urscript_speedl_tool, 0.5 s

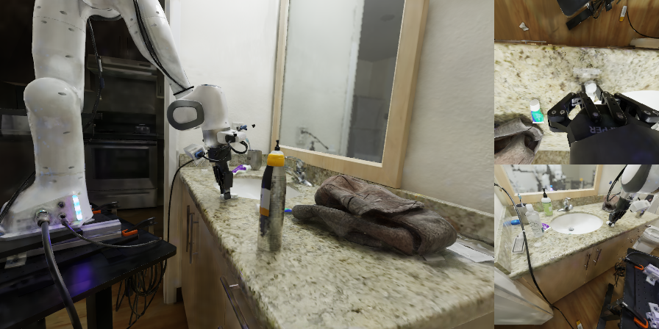R -59 224 776, 16 98 7, -39 0 92, 31. Camera 242, 1 15 99, 100 -5 0

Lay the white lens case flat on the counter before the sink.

speedl(in_tool([0.000, -0.001, 0.002, 0.00, 0.00, 0.00]), a=5)
rq_move(113)
